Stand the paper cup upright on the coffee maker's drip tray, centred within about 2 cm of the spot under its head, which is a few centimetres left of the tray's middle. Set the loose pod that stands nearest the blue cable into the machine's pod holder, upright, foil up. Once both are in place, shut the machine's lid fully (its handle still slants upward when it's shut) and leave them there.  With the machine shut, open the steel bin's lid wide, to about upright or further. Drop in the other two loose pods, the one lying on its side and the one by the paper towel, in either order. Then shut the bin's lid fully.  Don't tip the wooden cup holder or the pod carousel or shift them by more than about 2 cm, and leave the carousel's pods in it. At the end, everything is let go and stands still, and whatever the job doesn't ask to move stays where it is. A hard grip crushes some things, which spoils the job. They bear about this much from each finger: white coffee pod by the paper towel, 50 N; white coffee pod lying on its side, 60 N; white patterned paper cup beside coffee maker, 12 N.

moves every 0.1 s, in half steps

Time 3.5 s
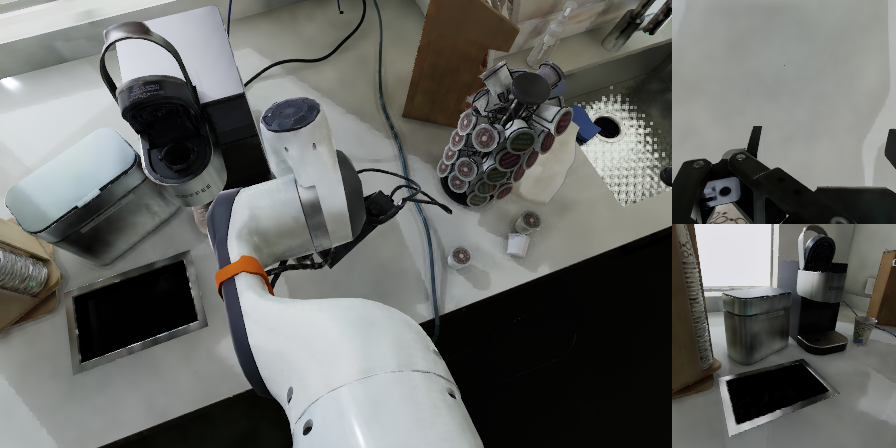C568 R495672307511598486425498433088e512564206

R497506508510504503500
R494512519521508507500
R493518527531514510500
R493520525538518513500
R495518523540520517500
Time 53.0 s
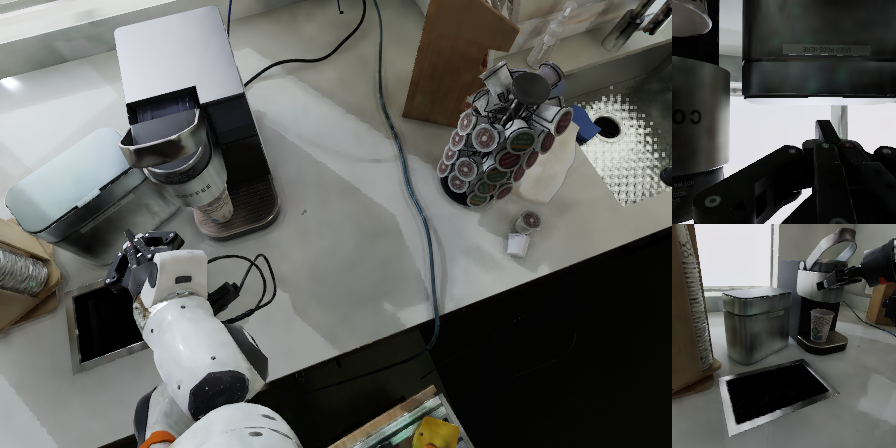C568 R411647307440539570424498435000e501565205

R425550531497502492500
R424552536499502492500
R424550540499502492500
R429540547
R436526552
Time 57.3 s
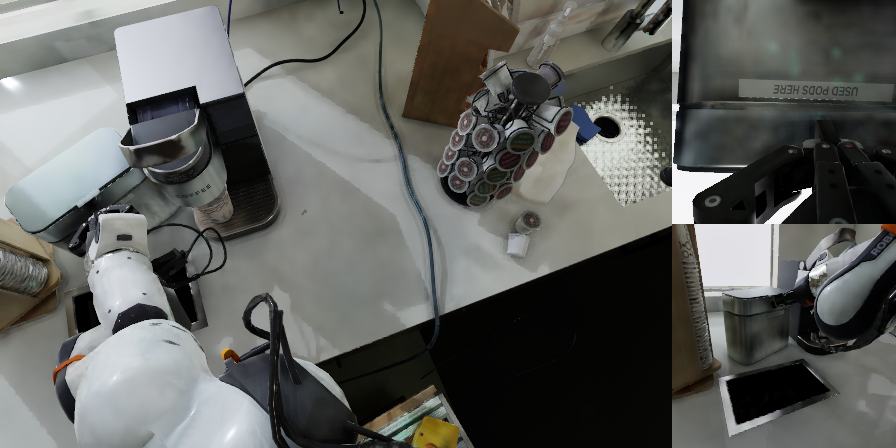C568 R383664326443544569423500436000e479579229

R497476506509502505500
R497468506509500507500
R497464508511500509500
R497460508513500510500
R497458508513500510500
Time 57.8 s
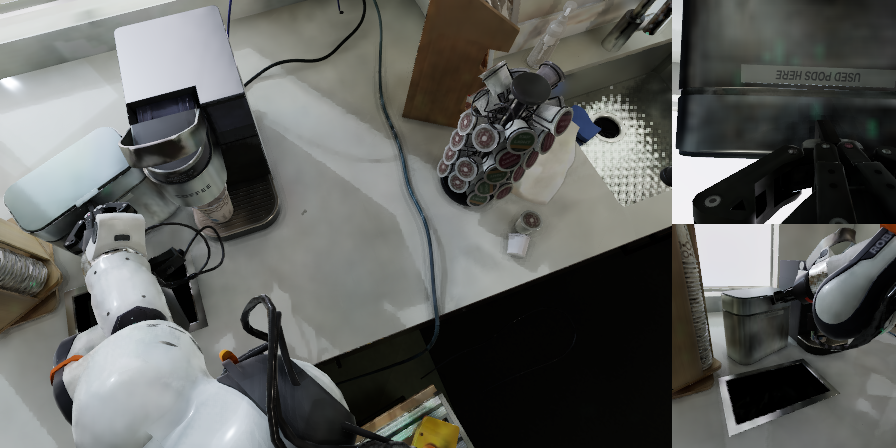C568 R383661327442541571423500437000e479579229

R495458507513500510500
R493456507514500512500
R489454509514498512500
R487450510514498512500
R485450512512498513500
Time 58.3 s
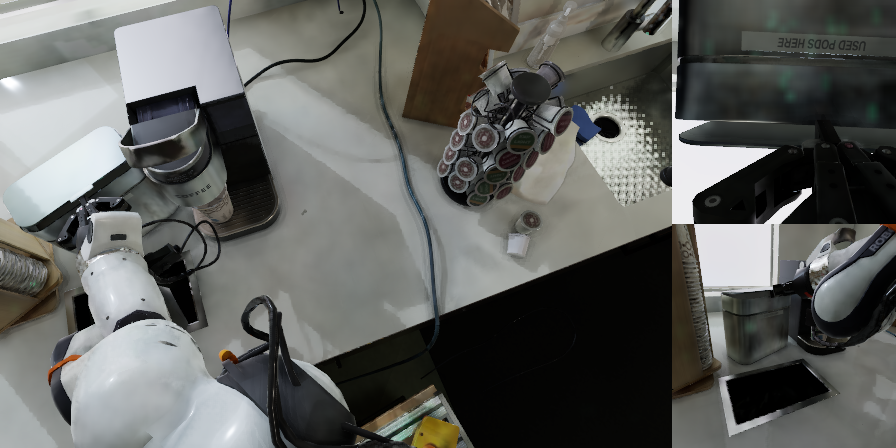C568 R382655328441535573423501437000e479579229

R484448516507498509500
R480446521505498507500
R473442526498492502500
R467440530493486495500
R466434534489484491500
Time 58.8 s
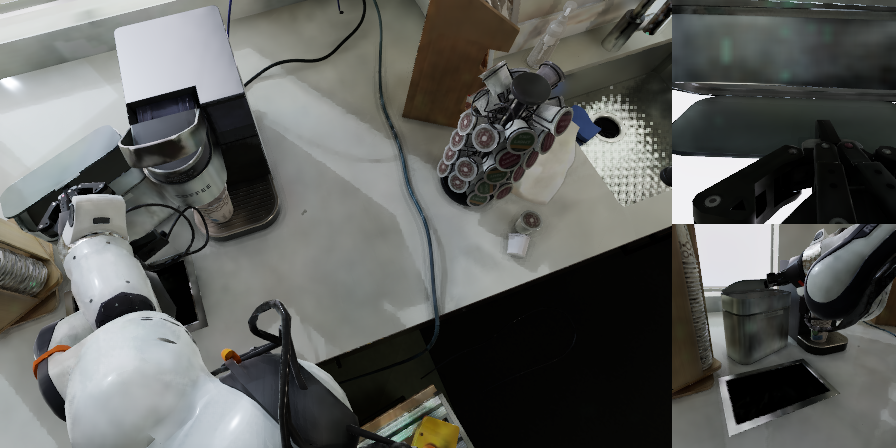C568 R377649331439534571424501435000e479579229

R470428536487484490500
R468430534484486488500
R466436532482488488500
R460448533482492488500
R458458535482496488500
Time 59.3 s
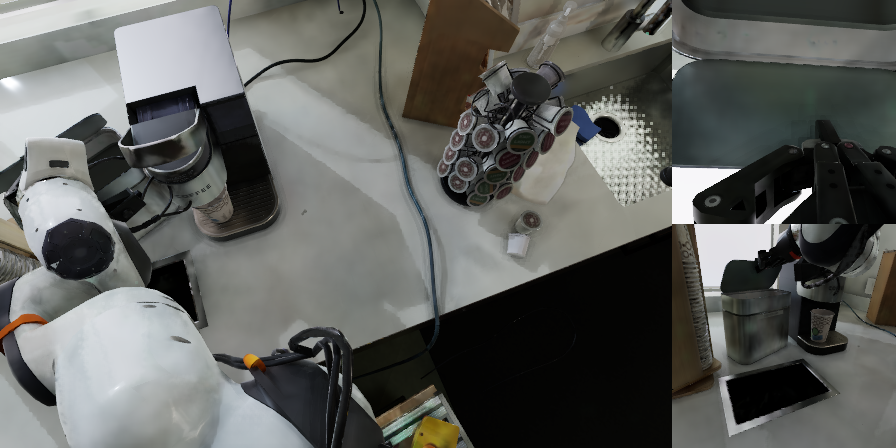C568 R370639338437547562431501428000e483577228

R467470528489498491500
R467480528489500493500
R467492528489502495500
R470500532491504495500
R472502532493506495500
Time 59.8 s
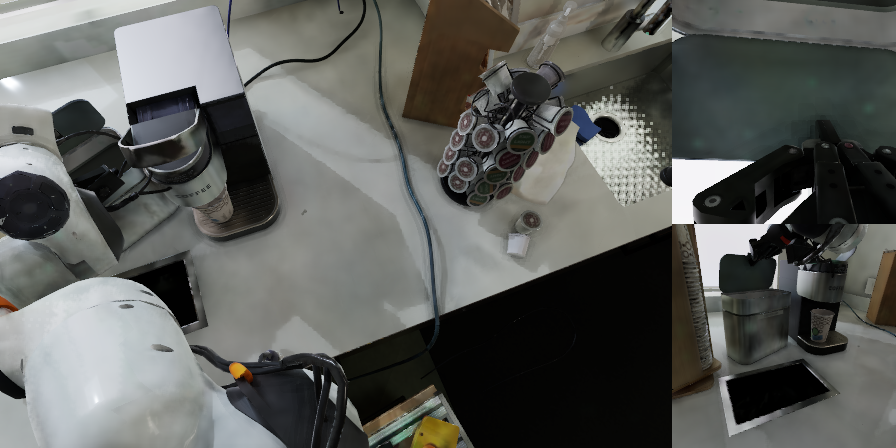C568 R365634342439556557432501426000e480578228

R475504529494506497500
R477504529494506497500
R481502529494506497500
R485502526496506497500
R487502524496508499500
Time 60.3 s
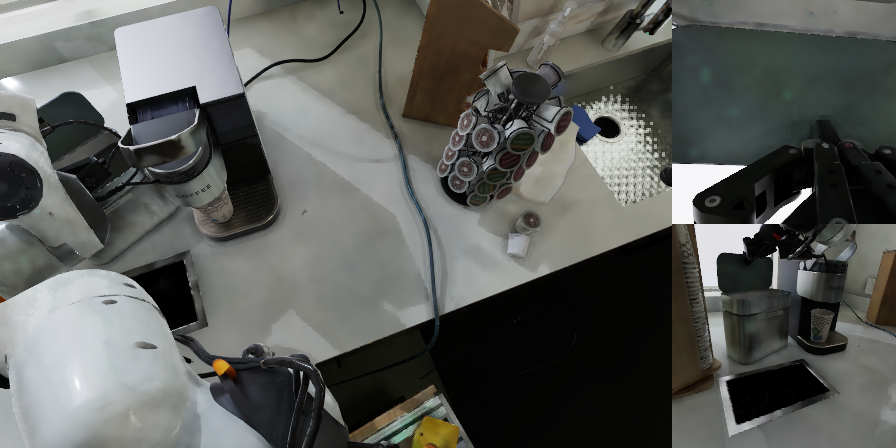C568 R361634345442559555432501427000e476581229

R489502524496508499500
R492504519498508498500
R496504517498506500500
R498504514
R499506512
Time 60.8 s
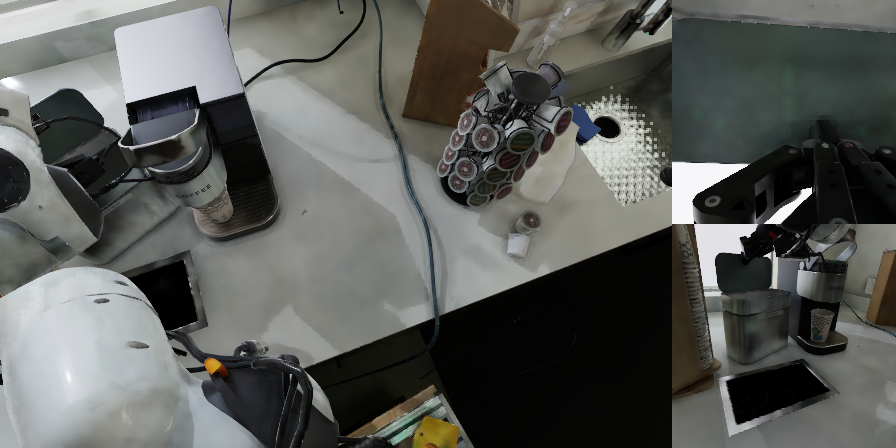C568 R360634346443560556431501428000e474582230

R501506510
R503506510
R503504510
R503504508
R503502506
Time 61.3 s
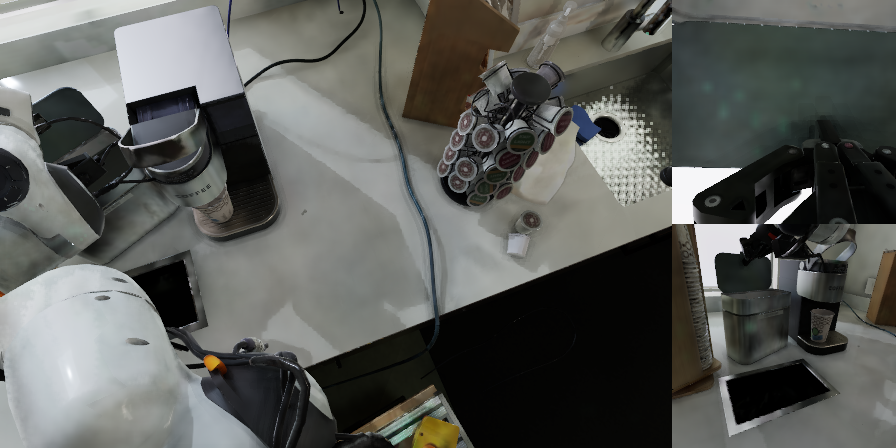C568 R360635347443560556429500429000e474583230

hold
hold
hold
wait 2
R521498475493500493500
R540498453486500486500
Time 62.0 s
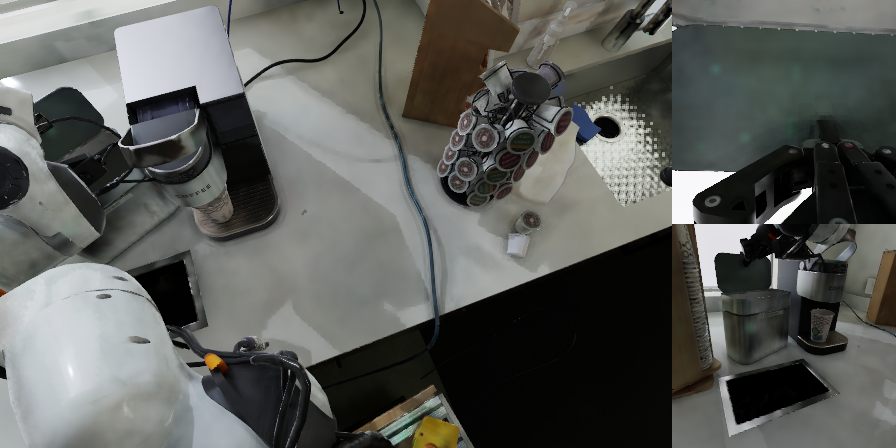C568 R360636347445562556429500429000e474582230

R553494441484500482500
R569490425482500482517
R580494413482500482517
R585500405482500482515
R588508400482500484536
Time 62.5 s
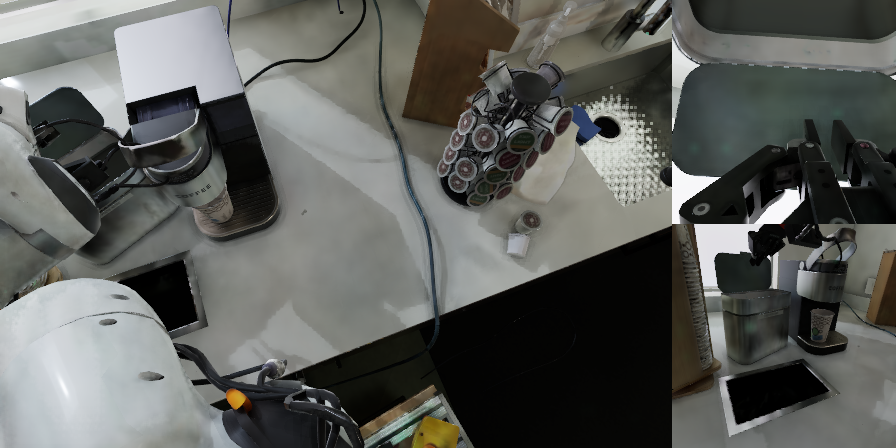C568 R368634340451572549429501429018e480577225

R590512398484498486529
R588516398486498488527
R590516400489500489540
R592516400489500491532
R592514400489500491523
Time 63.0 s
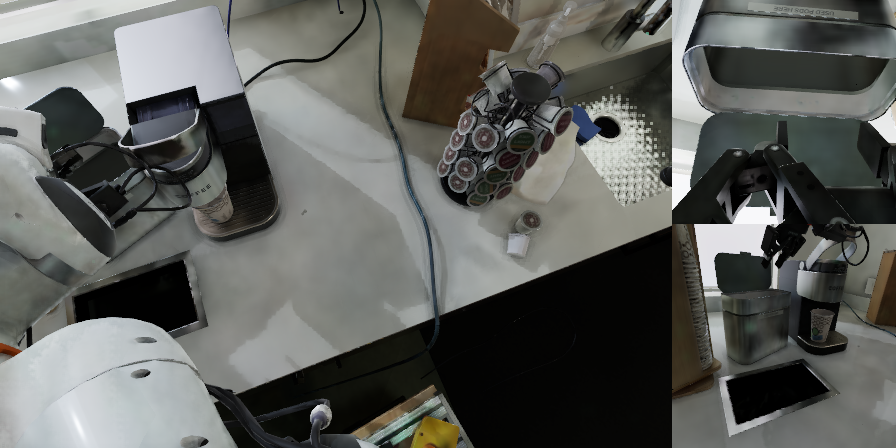C568 R382636325458580543429501429060e491569215

R595512402487498496514
R597510403488496498506
R595510406488494499500
R600512411488494501500
R603512417488494503500
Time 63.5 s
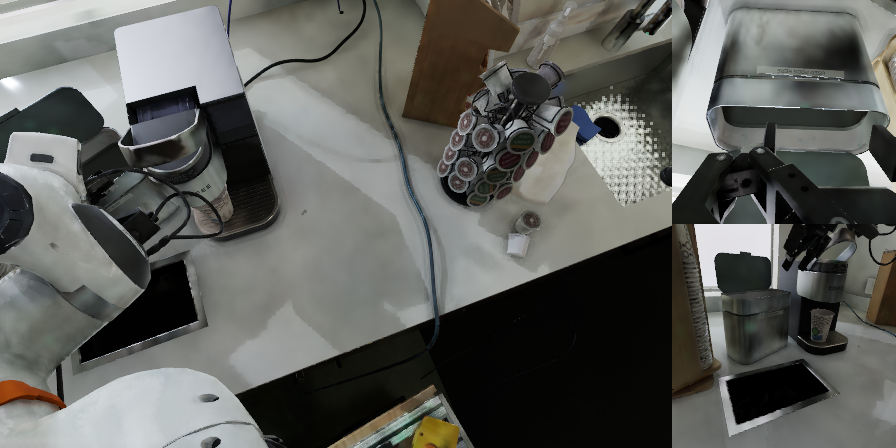C568 R396638314461584538429498430070e503565206

R603514423488494503500
R606518432488496503500
R608520442489496505500
R607522450491498505500
R608524460490500503500
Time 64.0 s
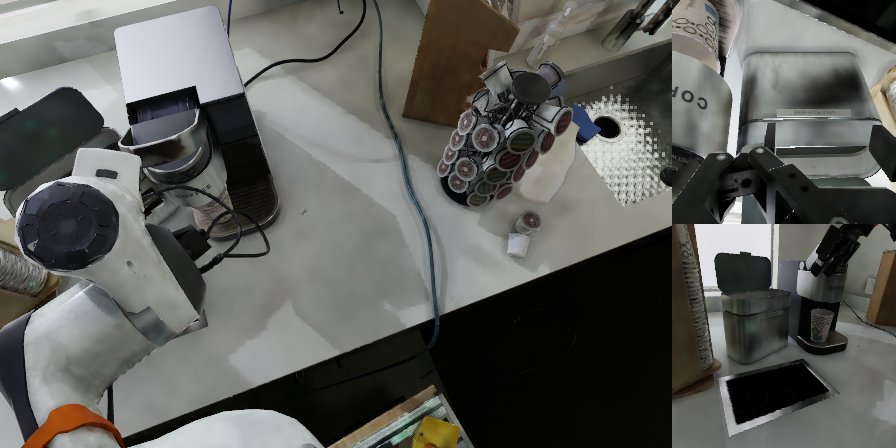C568 R412640308461586534428494431070e514563199

R607526467490504503500
R601526471492504503500
R600528476492504503500
R600528477494506503500
R598528478494506503500
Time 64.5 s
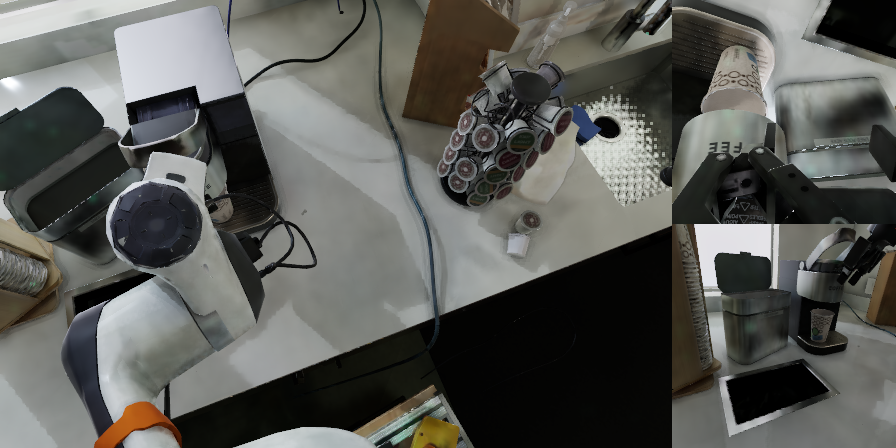C568 R432645308464588532422491438070e522564193

R600526477496506500500
R600526477498508500500
R600524479500508498500
R600526479500508496500
R602526479500510496500
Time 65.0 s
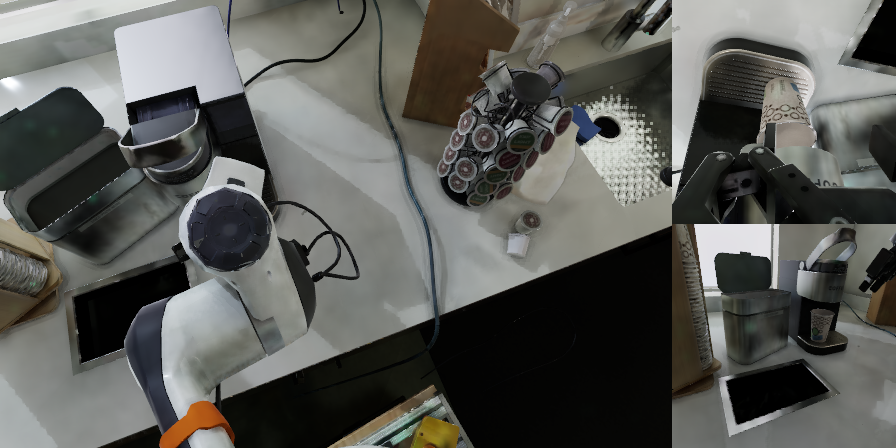C568 R448649309469589533417492444070e527565188

R598526478500512496500
R598526478499514494500
R598524478499516494500
R594524478499516494500
R592524478499518494500
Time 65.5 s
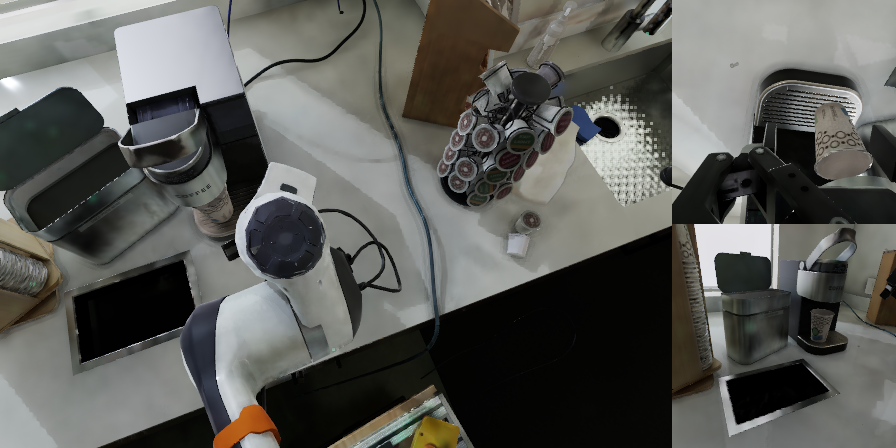C568 R469654309478591536411497454070e528566181

R592524478501520492500
R590524479501520492500
R590526477499522490500
R588526477499522490500
R586526479499522490500
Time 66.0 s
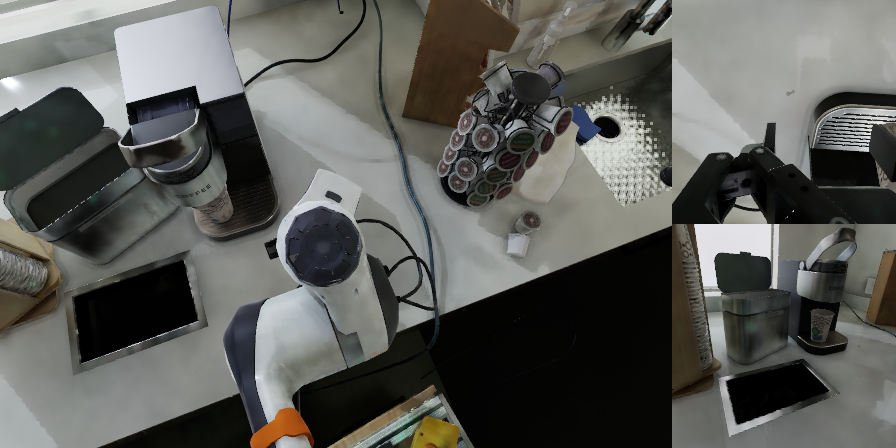C568 R488658310491592537406504467070e527567176

R586526479499524490500
R588526479499524490500
R586526479499524490500
R584528481497526490500
R584530481497526490500
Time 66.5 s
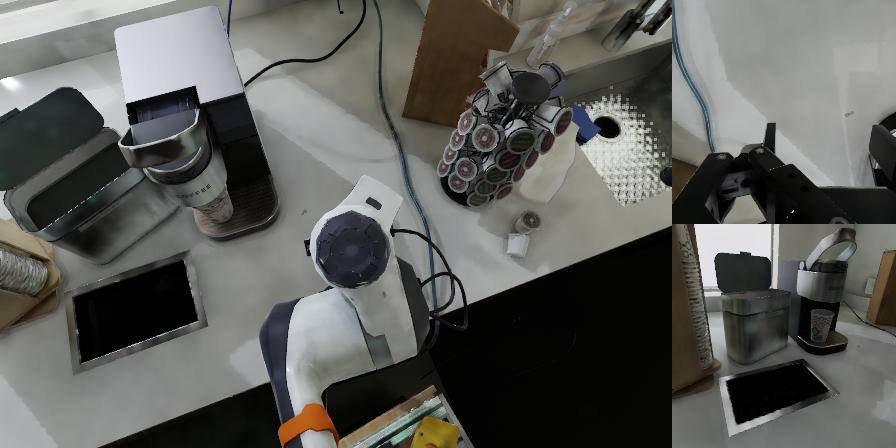C568 R504661309503593537402510482070e523567174

R583532484497526488500
R583534486495524489500
R583536488495524491500
R581538490493524491500
R582538492493524493500
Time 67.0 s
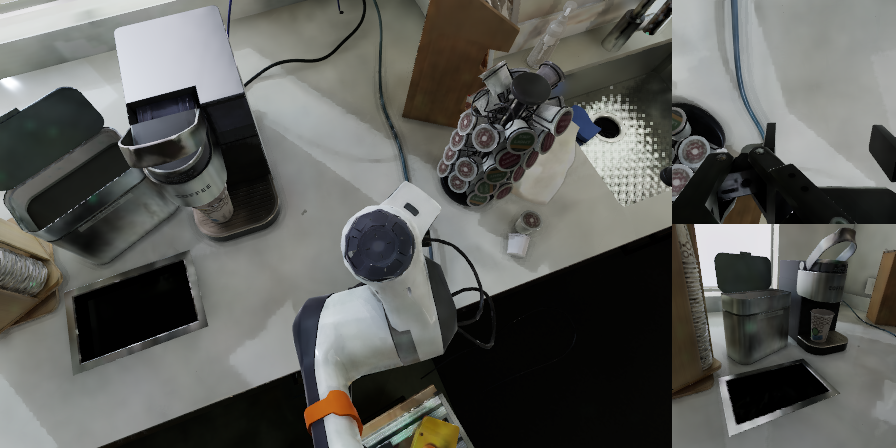C568 R524666308517593532402518500070e519566176

R582536494493524493500
R580534496493524493500
R580532498493524495500
R581534500493522495500
R581534500494522497500
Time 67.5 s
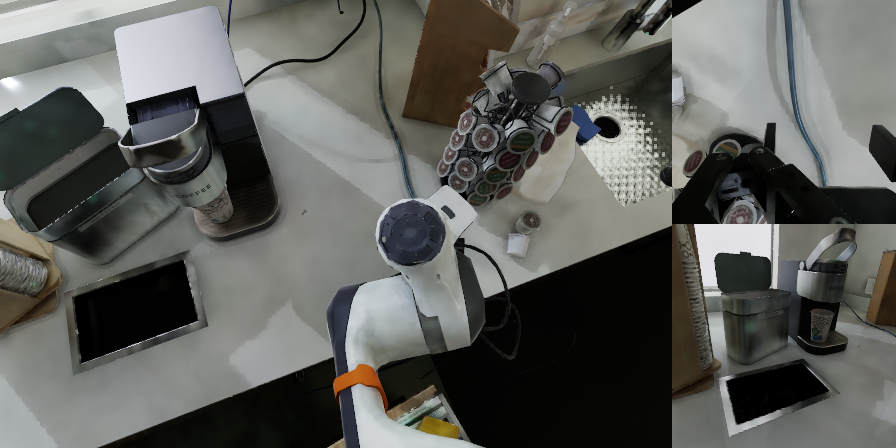C568 R541672306526594525404522515070e516564182

R583536500494520499500
R585536502494520501500
R583536504494520501500
R583534506494518501500
R584536510496516502500
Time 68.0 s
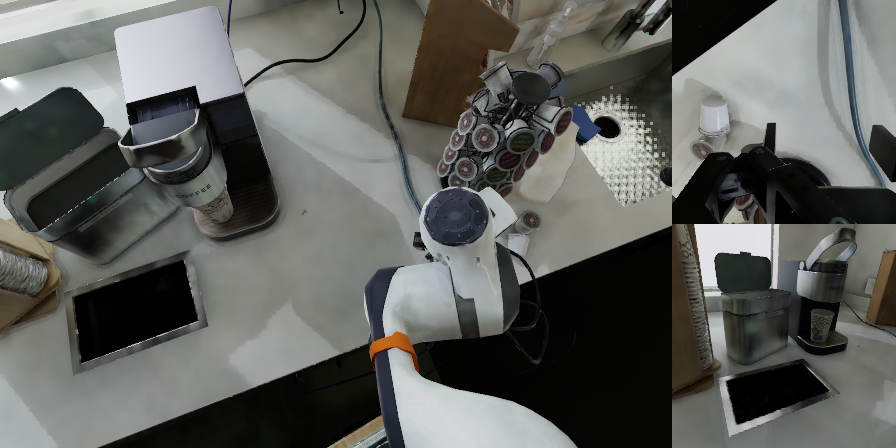C568 R559677305529594516407524527070e517564191

R582536512496514502500
R585536516499512504500
R583536520501510506500
R581536522501506508500
R582536526503504510500
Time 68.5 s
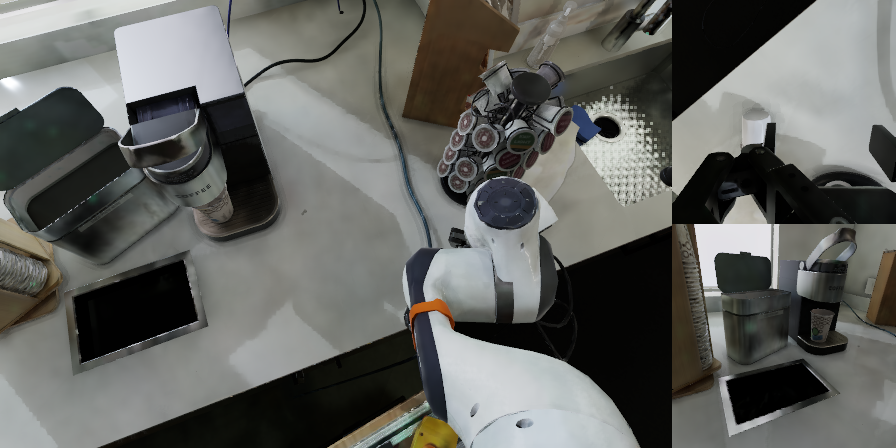C568 R576682306530595510410524537070e520564202

R582534530503502510500
R583534532505500509500
R577532535505498509500
R567528534505496507500
R554524532507494507500
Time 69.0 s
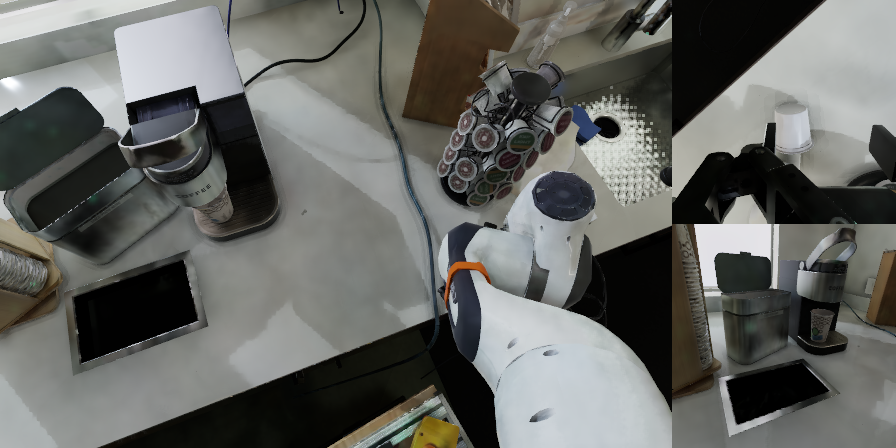C568 R591686309525596510411519540070e523566213

R544520529507494505500
R535516524507494505500
R527512521506494503500
R520510518507494505500
R518508516509492505500
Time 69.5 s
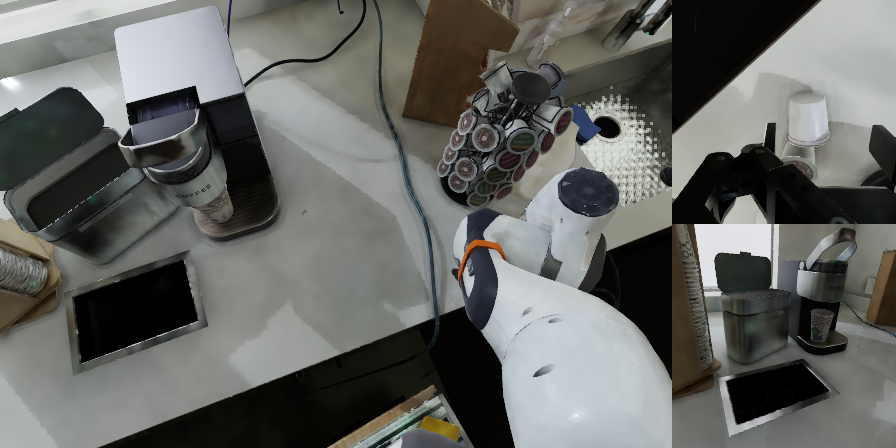C568 R597688311523597511410517540070e525568219

R518508516511490507500
R516508514511490507500
R514508514511490509500
R512508515513488510500
R508506513511488509500
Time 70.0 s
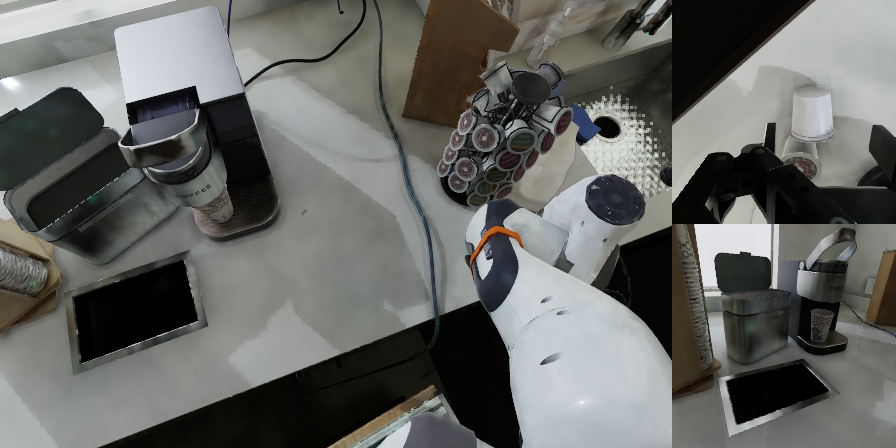C568 R600689313516597515408509538070e527569221

R505504511509490505500
R501504510506494501500
R497502510506494501500
R497502508506496501500
R497502508506496501500
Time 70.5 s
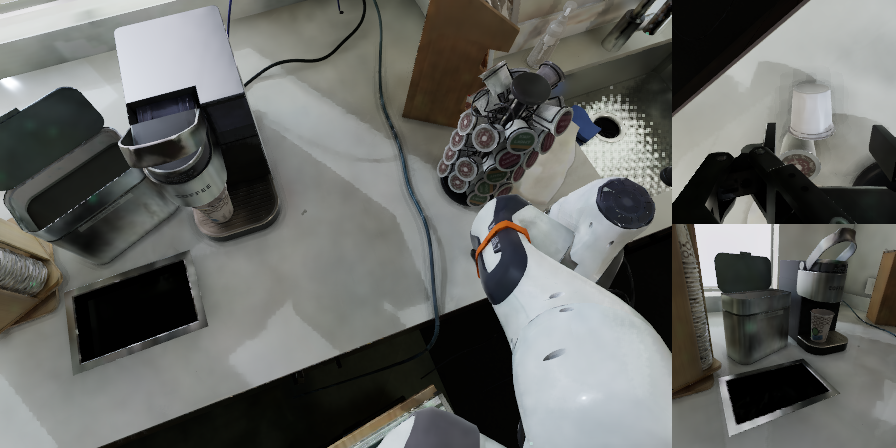C568 R600690313514598517407507536070e527569222

R501502506506496499500
hold
hold
R498502496
R495502495
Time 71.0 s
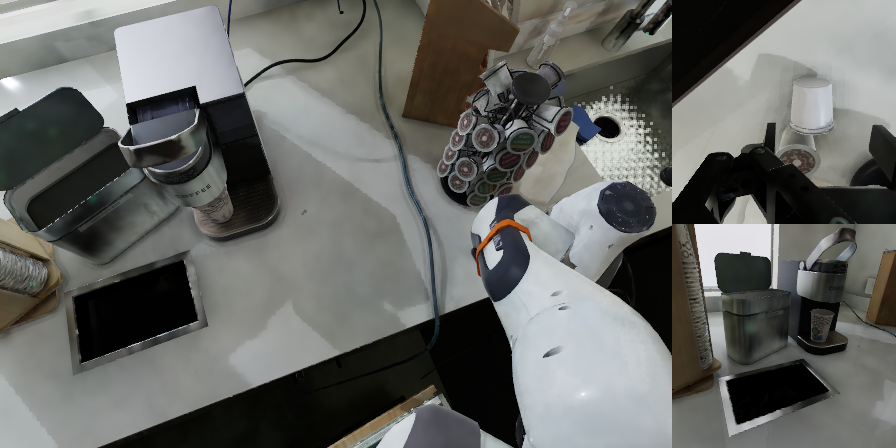C568 R601690314514597519407507535070e527570222

R496500497
R496500497
R498498498
R498496498
R498496498
R498496498
R498496498
R498496498
R498496498
R498496498
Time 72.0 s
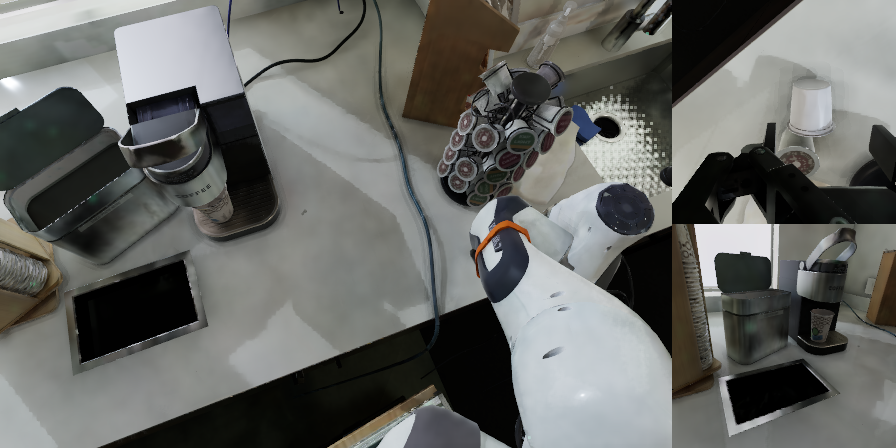C568 R600690314514597520407507535070e527569222

hold
hold
hold
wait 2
R503520506498494498500
R505538511496490499500
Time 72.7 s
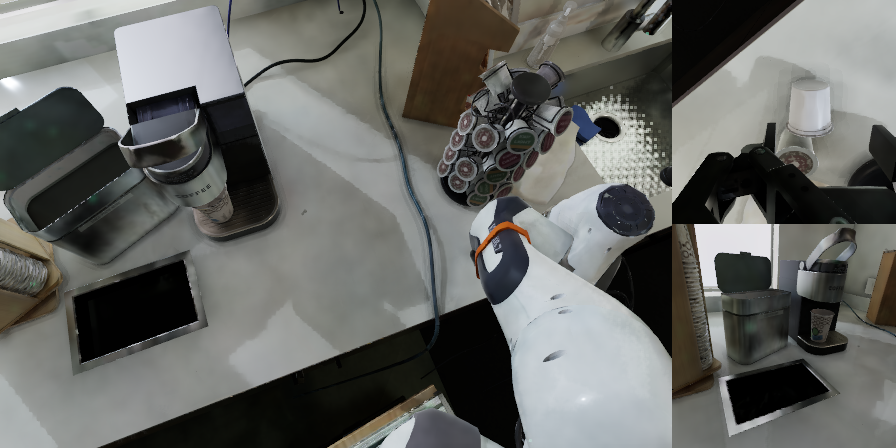C568 R600690314514597520406507534070e527570222

R510554517496488497500
R517564522498488496500
R521568524498492496500
R523564523498496496500
R523548521
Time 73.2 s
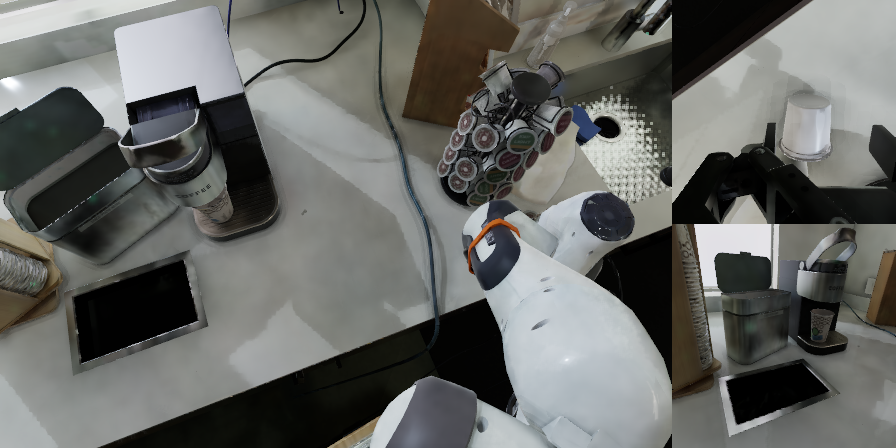C568 R600698315514597519404508529070e529572227

R521540524
R521534524
R521532524
R521528522
R519530520
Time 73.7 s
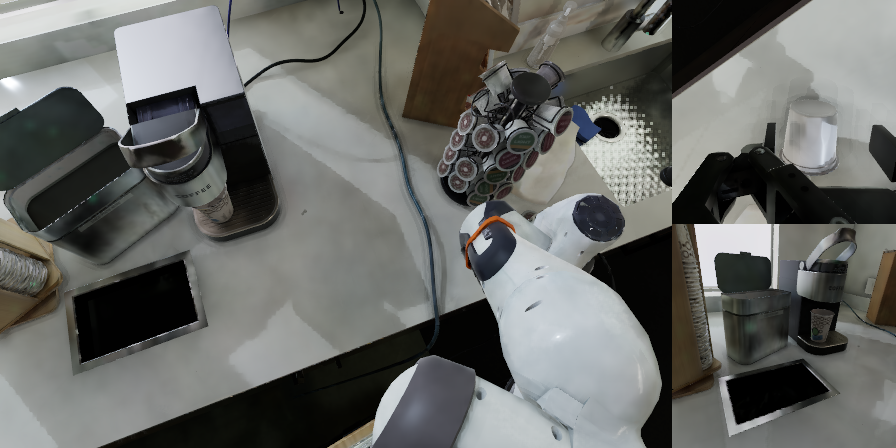C568 R600703316514597519404508528070e530574231

R519530520
R519530520
R519528520
R519526520
R517522520
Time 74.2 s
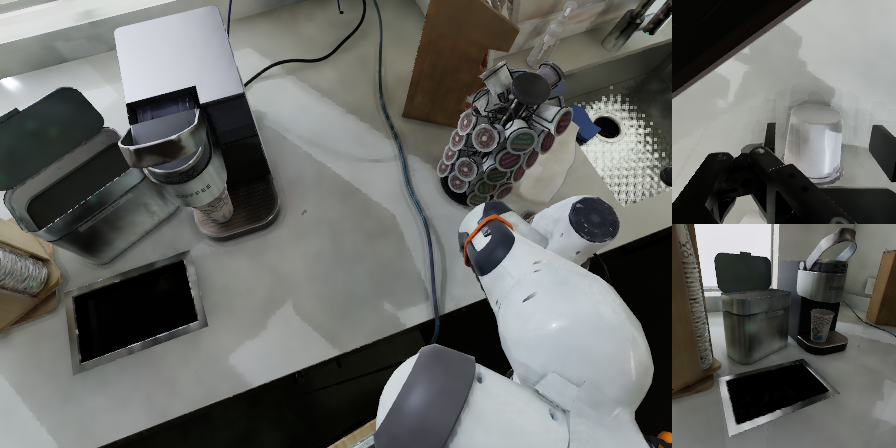C568 R601706316514597519404508528070e531575233

R516518518
R514514516
R514512516
R514512516
R514512516
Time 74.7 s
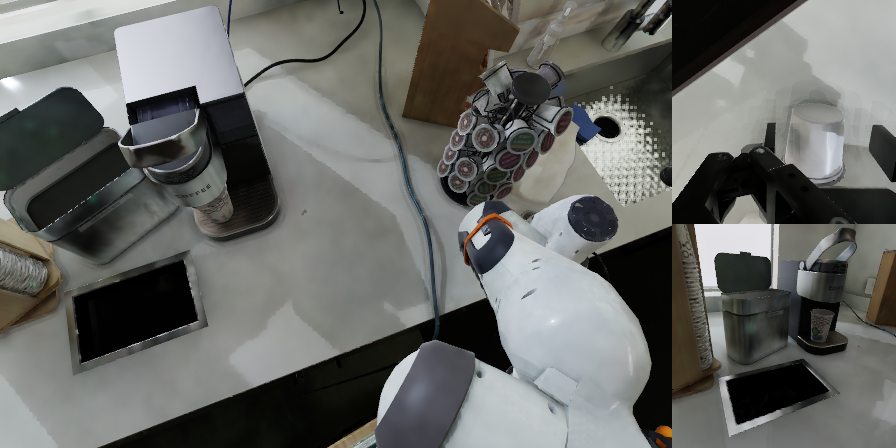C568 R602707317514597519404508528070e531576234

R514512512
R509510509
R507506505
hold
hold
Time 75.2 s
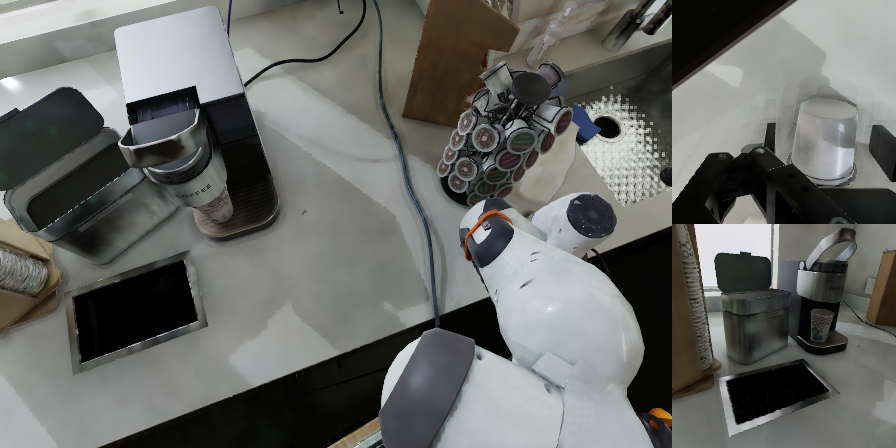C568 R603709319515597519404509528070e532578237

R498496498
R498496498
R496496497
R496496497
R496496497
R496496497
R496496497
R496496497
R496496497
R496498497
R496498497
R496500497
R498500496
hold
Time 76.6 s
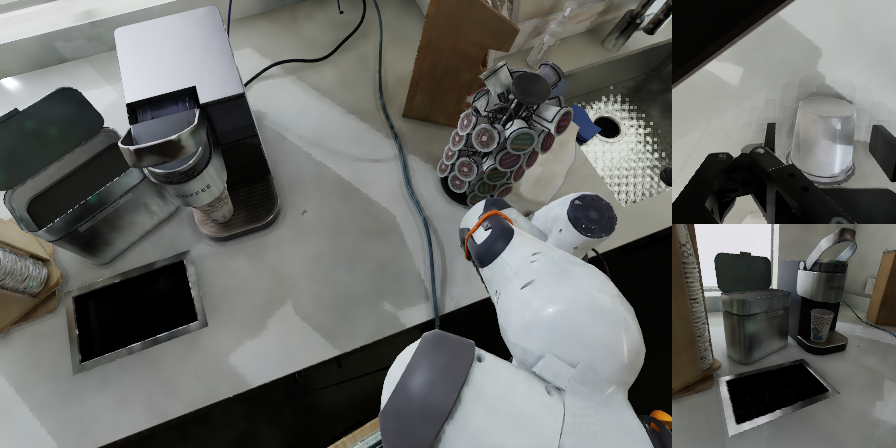C568 R603708319515597519404509528070e532578236

hold
hold
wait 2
R500500500500498500460
R500500500500498500460
R500500500500500500460
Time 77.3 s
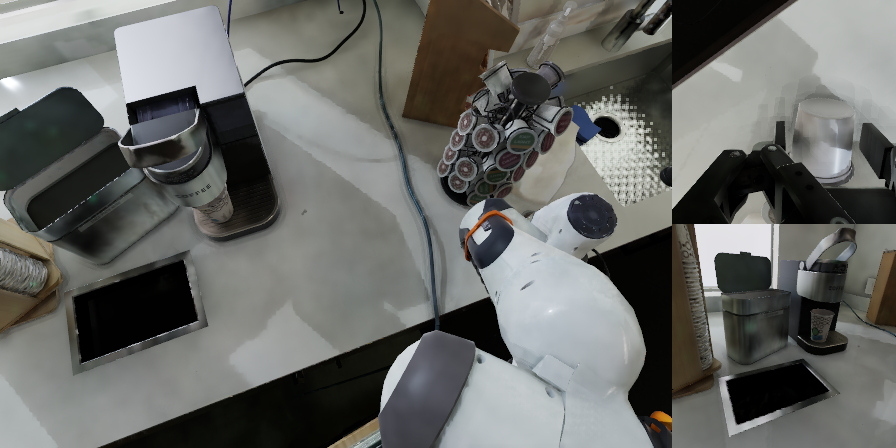C568 R603708319515597519404509528058e532577236

R500500500500500502460
R500500500500500502460
R500500500500500500460
R500500500500500500460
R500500500500500500460
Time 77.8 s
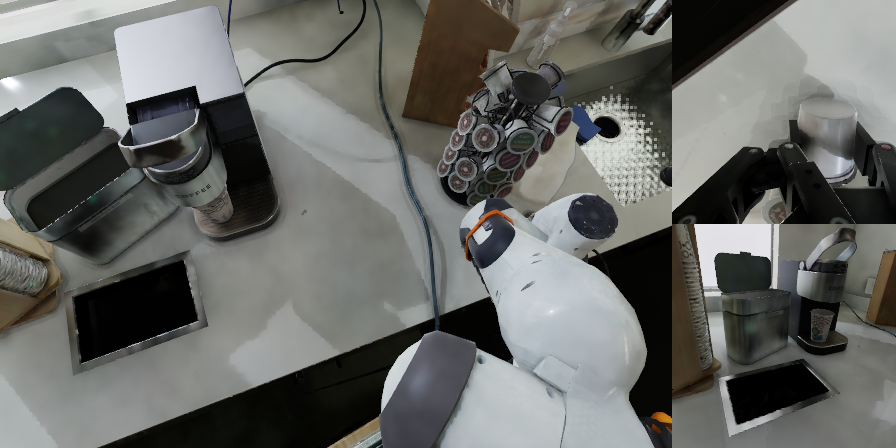C568 R603708319515597519404509528040e532577235

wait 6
R498474498
R497446494
R489416489
R479394480
R445394466
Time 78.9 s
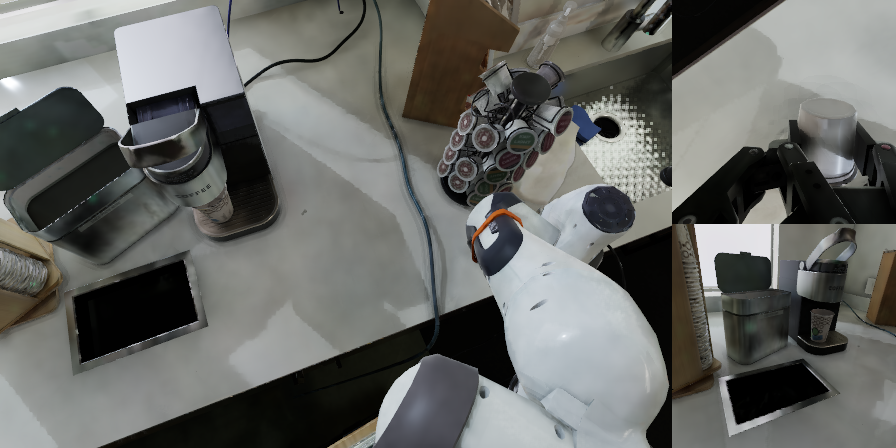C568 R603700319515597520404509526040e531574231

R413402452496502500490
R395430447496500500490
R391454447
R397470448498500498490
R404476454498500498490
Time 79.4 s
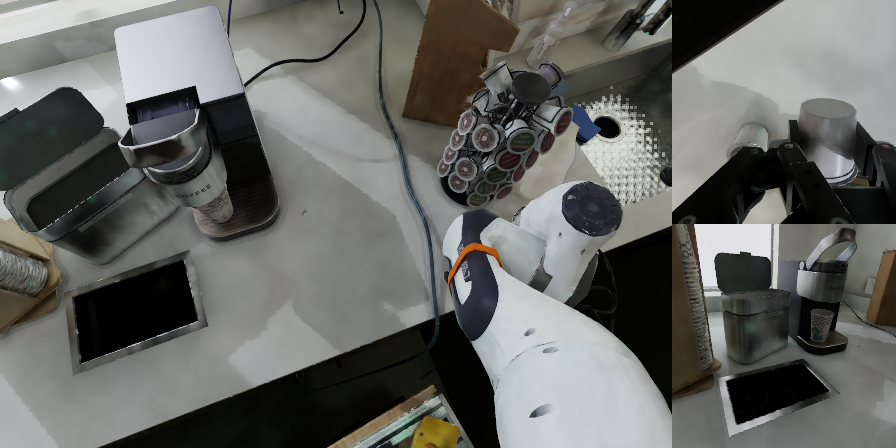C568 R586686312515597520403510523040e523566212

R405476461500498498490
R404474470502498498490
R402472476502496498490
R403470480502494498490
R405468482502494498490
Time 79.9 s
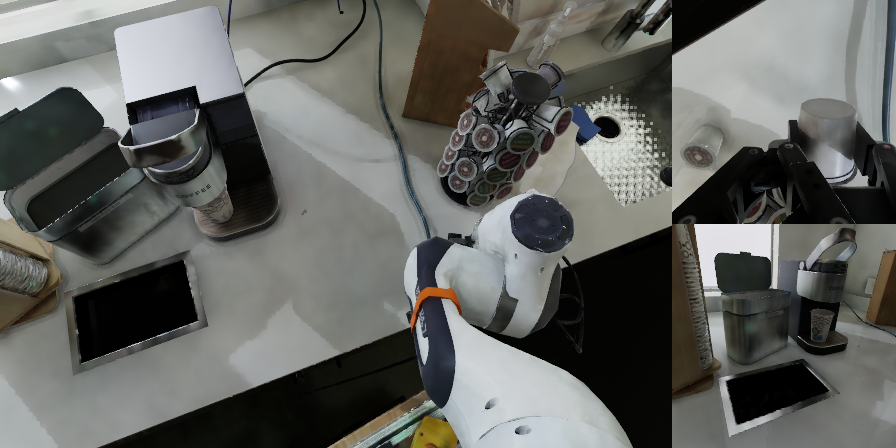C568 R568682308514596522402511517040e518564199

R405468486504494498490
R406466488504492498490
R408468489504492498490
R408468491504490500490
R408466493504490500490
